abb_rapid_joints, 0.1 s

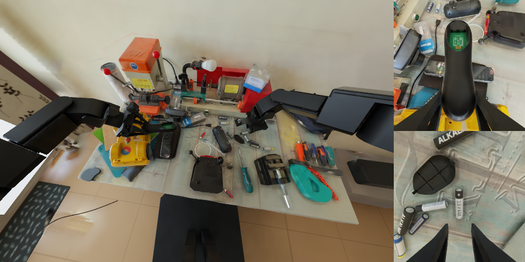R joints -59 37 91 -67 -29 54 40, 543 -255 36, 0 -1 -100, 99 17 -1, 29. L joints 25 -51 -35 87 46 -65 -35, 472 226 159, 7 -69 -72, -99 -11 0, 42. Torso joints 20. Base. Camera 216 25 594, 49 -1 -87, 0 -100 1
T_ROB_R: MoveAbsJ [-58.6,37.3,90.5,-67.3,-28.6,54.1,39.6], vmax, fine, tool0;
T_ROB_R: g_MoveTo 29.1;
T_ROB_L: MoveAbsJ [25.0,-51.2,-34.6,87.2,45.6,-64.9,-35.0], vmax, fine, tool0;
T_ROB_L: g_MoveTo 41.5;
Set_torso [20.0];
Set_base [0.0,0.0,0.0];

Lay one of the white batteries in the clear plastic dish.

T_ROB_R: MoveAbsJ [-58.6,36.7,90.5,-67.1,-28.6,54.1,39.6], vmax, fine, tool0;
T_ROB_R: g_MoveTo 28.8;
T_ROB_L: g_MoveTo 31.0;
